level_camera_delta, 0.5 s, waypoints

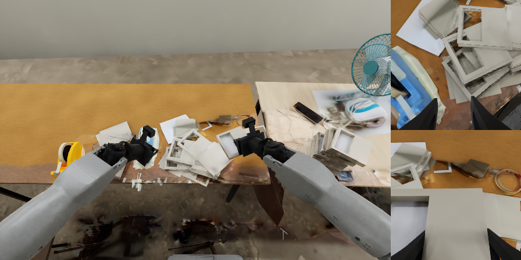R 193 695 423, -30 66 69, 92 -1 40, 60. L -178 712 382, 40 76 51, 78 0 -62, 35. Base. Head 0 56. Camera 887, 0 83 56, 100 0 0

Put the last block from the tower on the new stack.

R387542511499474501460 L585475518500516499501 B500500500
